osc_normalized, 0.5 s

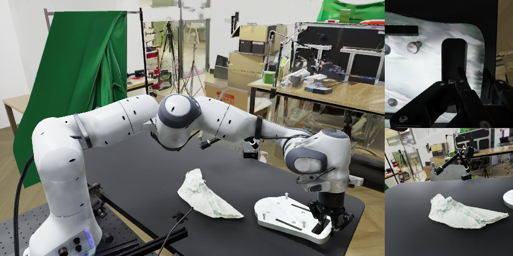R 598 -542 62, 4 -13 -99, -3 -99 13, 22. Camera -191 -713 726, 64 65 -41, 71 -70 0

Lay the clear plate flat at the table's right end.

[0.012, 0.002, -0.092, 0.055, -0.016, -0.007, 0.99]
